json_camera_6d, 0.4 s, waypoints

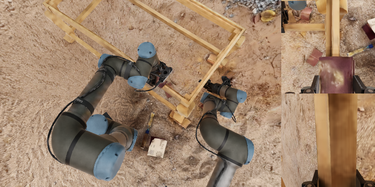R 441 -73 1518, -57 -31 76, 53 56 63, 53. L 101 -72 1161, 26 38 89, -62 77 -15, 56. Camera 1554, 0 -29 -96
{"right": {"position": [0.441, -0.073, 1.518], "rotation": [0.626, -0.765, 0.155, 0.535, 0.565, 0.629], "gripper": 0.053}, "left": {"position": [0.101, -0.072, 1.161], "rotation": [0.738, 0.515, -0.435, -0.624, 0.767, -0.151], "gripper": 0.056}}

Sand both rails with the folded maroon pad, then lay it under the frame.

{"right": {"position": [0.441, -0.073, 1.518], "rotation": [0.626, -0.765, 0.155, 0.535, 0.565, 0.629], "gripper": 0.012}, "left": {"position": [0.086, -0.082, 1.166], "rotation": [0.735, 0.506, -0.451, -0.623, 0.767, -0.155], "gripper": 0.015}}
